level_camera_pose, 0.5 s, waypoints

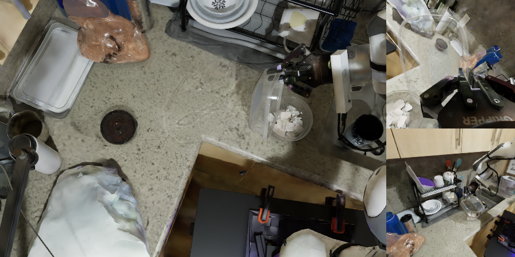R 198 942 392, -91 41 4, -23 -59 77, 13. Camera 1211, 0 97 26, 100 0 0
R550735348409541504477441577013

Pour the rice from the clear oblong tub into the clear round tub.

R515748358454588493452481586000
